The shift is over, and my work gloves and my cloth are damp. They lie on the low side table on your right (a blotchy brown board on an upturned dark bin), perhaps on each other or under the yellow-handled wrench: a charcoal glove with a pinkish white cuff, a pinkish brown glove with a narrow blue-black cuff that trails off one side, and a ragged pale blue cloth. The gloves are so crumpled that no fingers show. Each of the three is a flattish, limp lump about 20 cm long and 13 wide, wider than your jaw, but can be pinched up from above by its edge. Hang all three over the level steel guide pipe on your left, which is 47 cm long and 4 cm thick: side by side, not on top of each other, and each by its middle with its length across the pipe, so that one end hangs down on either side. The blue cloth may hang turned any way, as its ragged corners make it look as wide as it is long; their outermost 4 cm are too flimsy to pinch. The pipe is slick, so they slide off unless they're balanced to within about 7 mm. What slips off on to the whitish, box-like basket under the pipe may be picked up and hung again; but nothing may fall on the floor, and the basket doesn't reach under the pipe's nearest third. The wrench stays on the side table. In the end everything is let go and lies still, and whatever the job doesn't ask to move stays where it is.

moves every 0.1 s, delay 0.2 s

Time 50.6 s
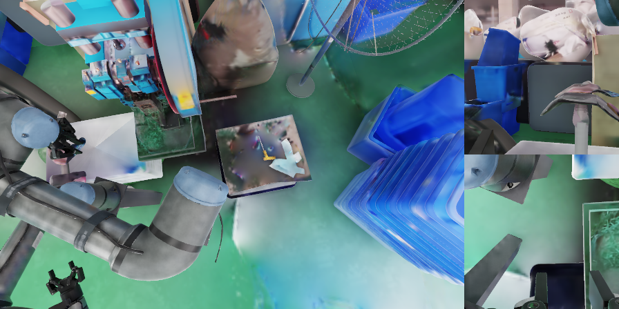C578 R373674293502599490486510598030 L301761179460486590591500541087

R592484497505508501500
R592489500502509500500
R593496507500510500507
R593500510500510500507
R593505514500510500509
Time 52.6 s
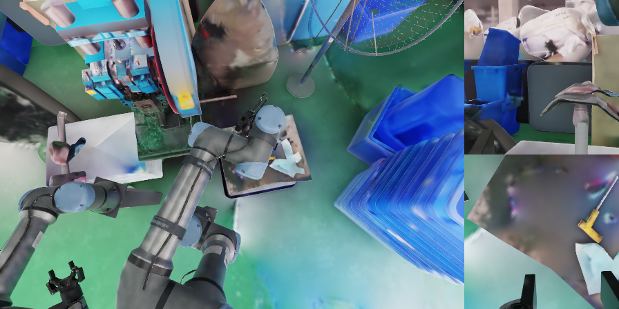C578 R526712303500600500567500575045 L301761179460486590591500541087

R562571501500523500500
R562571501500523500500
R562571501500523500500
R562571502500523500500
R562571502500523501500
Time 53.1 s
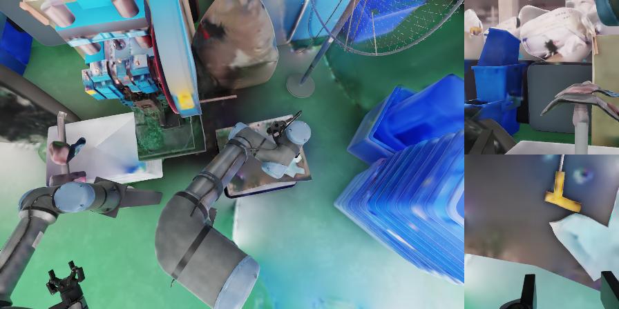C578 R555744303500600500589500546045 L301761179460486590591500541087

R563571502500523501500
R563571502500523501500
R562571502499523500500
R553571502499520500500
R545572501500517500500
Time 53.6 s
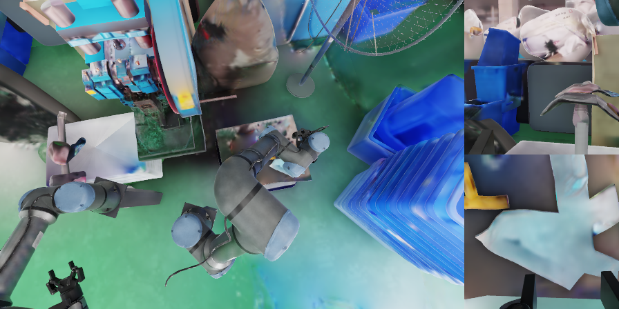C578 R583775304500600500599500511045 L301761179460486590591500541087

R525565500500509500500
R511558500500504500500
R500541500
R500531501
R500515501
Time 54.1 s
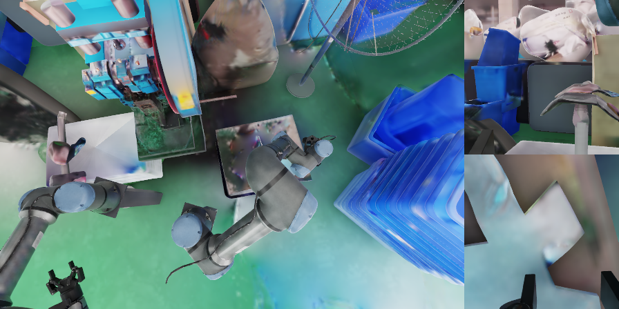C578 R597804304500600500600500493045 L301761179460486590591500541087

R499508500
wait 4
R499502500
R499503500
R499503500
R500503501
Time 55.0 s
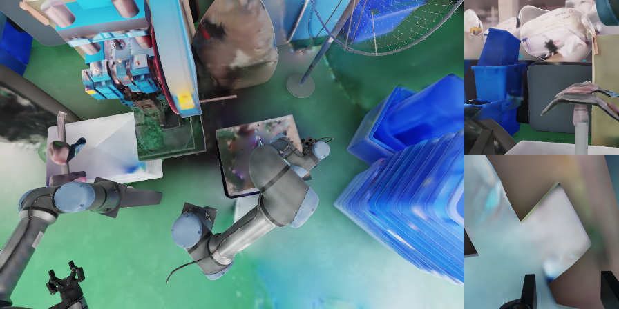C578 R597810304500600500600500493045 L301761179460486590591500541087

R500503501
R500503500
R501502501
R501502501
R501503501
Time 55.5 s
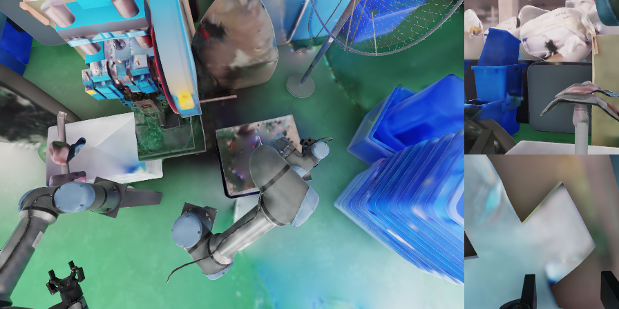C578 R597811304500600500600500493044 L301761179460486590591500541087

R501502500
R501502501
R501502501
R500502500
R500502500
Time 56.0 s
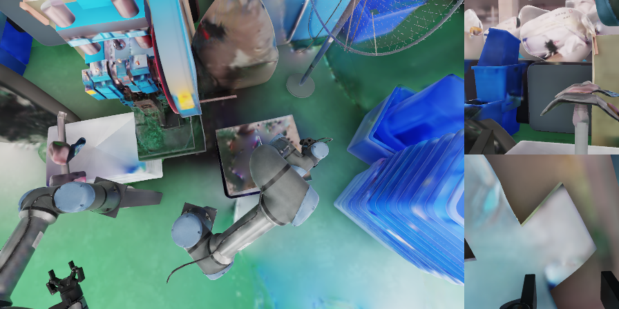C578 R597812305500600500600500493044 L301761179460486590591500541087

R500502500
R500503500
R501503501
R501502501
R501502501
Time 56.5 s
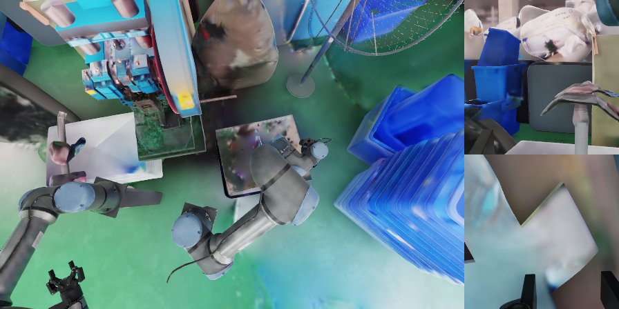C578 R597813304500600500600500493044 L301761179460486590591500541087

R500502500
R500503500
R500503500
R500503500
R501502501
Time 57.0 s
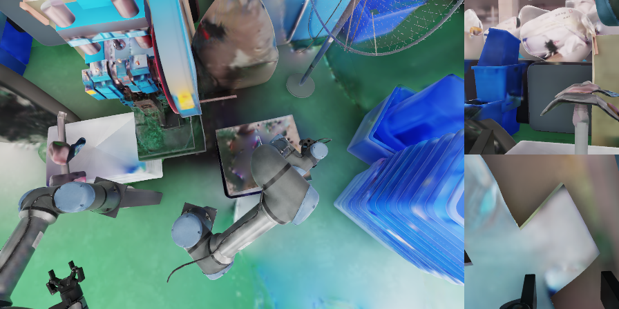C578 R597814305500600500600500493044 L301761179460486590591500541087

R500500500
hold
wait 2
R500499500500500500460
R500499500500500500460
R500499500500500500460
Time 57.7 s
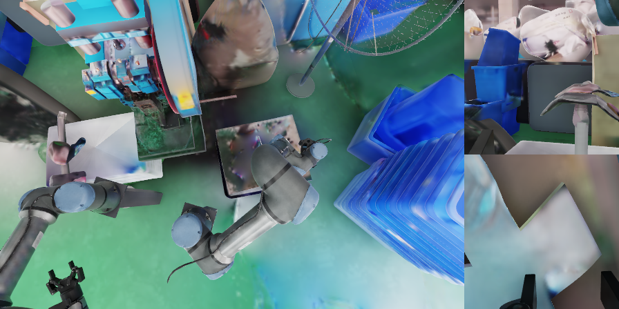C578 R597815304500600500600500493044 L301761179460486590591500541087

R501500499500500500471
R499501499500500500485
R500500499500500500491
R500500500500500500491
R500500500500500501491
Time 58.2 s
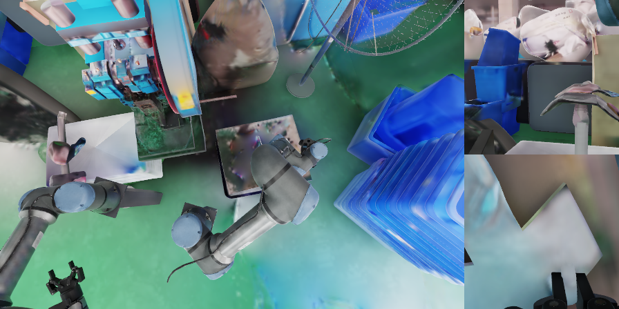C578 R597814305500600500600500493009 L301761179460486590591500541087

hold
hold
hold
hold
R498491500500498500491
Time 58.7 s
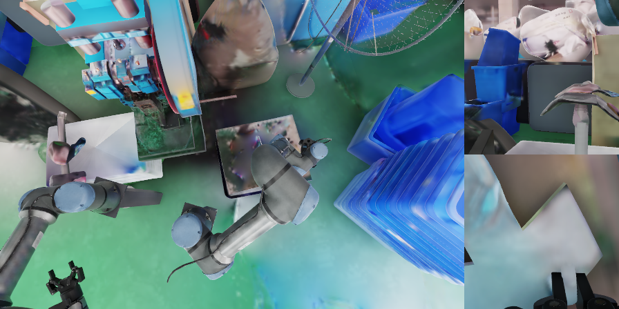C578 R597814305500600500600500493009 L301761179460486590591500541087

R495482500500497500491
R488462501500493500491
R484448502500491500491
R479436502500488500491
R478433502500488500491
R473432502500487500491
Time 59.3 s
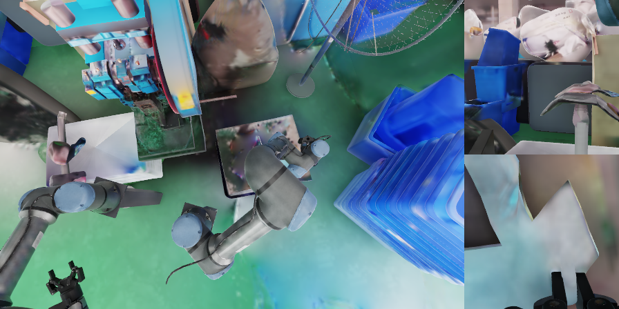C578 R593801304499600500600501502009 L301761179460486590591500541087

R470433502500487500491
R462433501500484500491
R456432500500482500491
R448433498500480500491
R444434498500481500491
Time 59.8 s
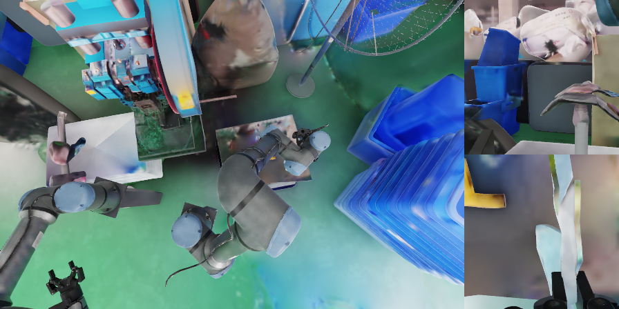C578 R580771305499600500597501523009 L301761179460486590591500541087

R442436498500480500491
R441436498500480500491
R441436497500480500491
R441436497500481500491
R441436497501480500491
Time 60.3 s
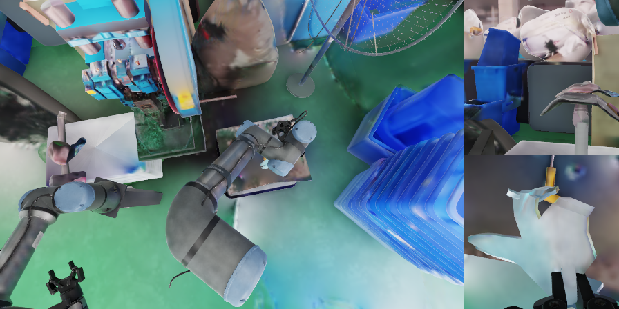C578 R554741304499600499585501552009 L301761179460486590591500541087

R441437497501480500491
R441437497500480500491
R441437497500481500491
R441437497500480499491
R440438497501480500491
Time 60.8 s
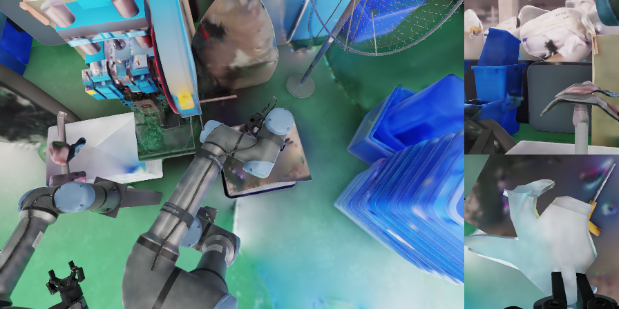C578 R528713303499600499566501575009 L301761179460486590591500541087

R436441496500479500491
R434444495500479500491
R429451494500479500491
R428455493501479500491
R423461491501483500491
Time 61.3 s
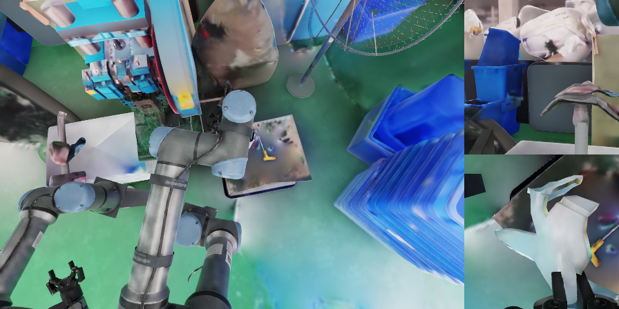C578 R499686301500600499538501592009 L301761179460486590591500541087

R421465490500487500491
R419472489500490500491
R419476488500490500491
R417483487500490500491
R416487486500491500491
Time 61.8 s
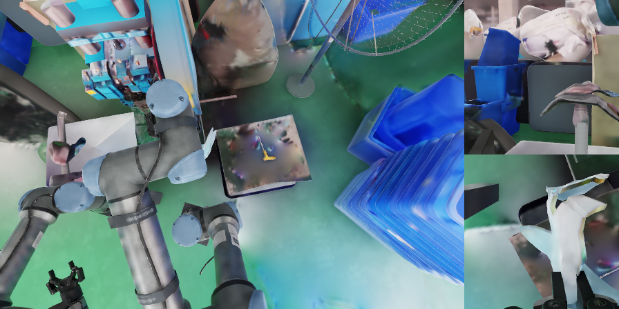C578 R464670297500600499516501599009 L301761179460486590591500541087

R415493486500491500491
R415495486500491500491
R415499491500491500491
R415501495500491500491
R415506502501491500491
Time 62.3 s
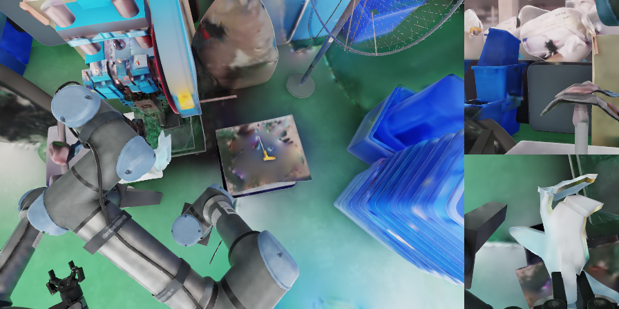C578 R430666292500600499502501600009 L301761179460486590591500541087

R415509507501491500491
R417514515504493501491
R419517520506495501491
R422522527508497501491
R424525531508497501491
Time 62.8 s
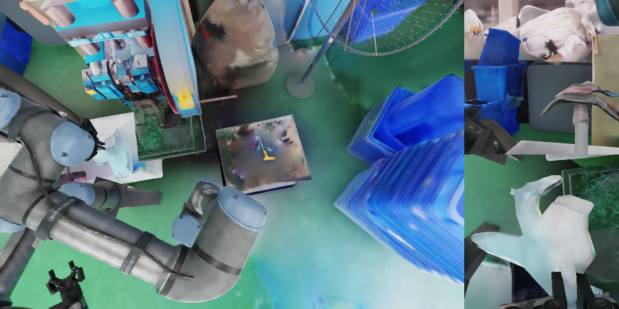C578 R391669294500600501489499599009 L301761179460486590591500541087

R428529537507497501491
R431530540507497501491
R432533541507497501491
R432534539508498501491
R431537536508497501491
